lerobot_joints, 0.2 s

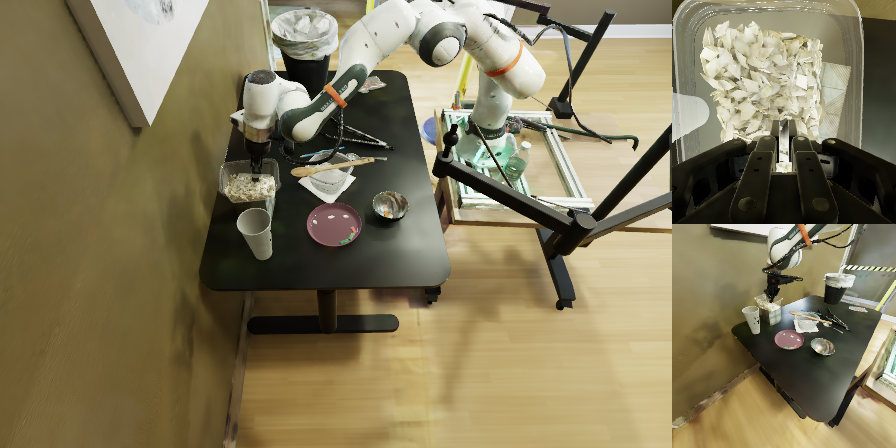R joints 20 49 -2 -75 1 137 8, 759 260 179, 20 7 -98, 17 -99 -3, 10. Camera 464 1075 1037, 3 -60 -80, -100 -5 0
{"j1.pos": 20.1, "j2.pos": 49.4, "j3.pos": -1.7, "j4.pos": -74.7, "j5.pos": 0.6, "j6.pos": 136.7, "j7.pos": 8.3, "grip.pos": 12}

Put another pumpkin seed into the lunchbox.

{"j1.pos": 20.0, "j2.pos": 49.3, "j3.pos": -1.6, "j4.pos": -74.5, "j5.pos": 0.7, "j6.pos": 135.6, "j7.pos": 8.4, "grip.pos": 0}
